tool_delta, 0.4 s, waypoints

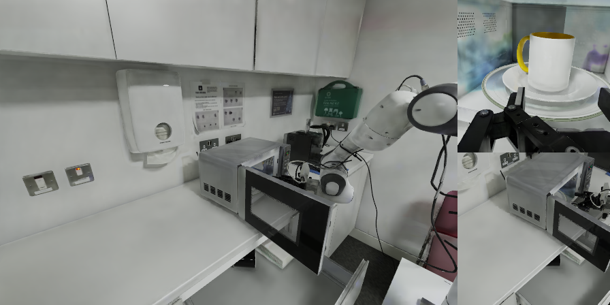R 200 423 827, -89 4 46, 46 -5 89, 78. Camera 534, 0 31 95, 100 1 0

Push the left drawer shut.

R497481413518495499479
